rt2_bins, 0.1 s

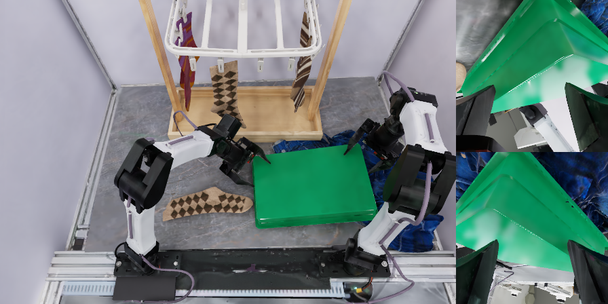R 284 -349 140, 3 21 -98, -66 -74 -17, 82. L 277 -37 79, -3 -61 -79, 68 -60 43, 84. Camera -172 9 960, 51 5 -86, 1 -100 -5

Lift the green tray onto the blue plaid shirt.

0 129 125 129 125 126 129 12 128 132 128 131 128 129 0
